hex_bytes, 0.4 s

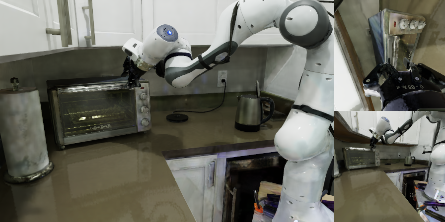R -178 158 1021, -53 55 65, 26 83 -50, 46. Camera 457, 0 27 96, 100 0 0

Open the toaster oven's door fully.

80380D9047FD895807721
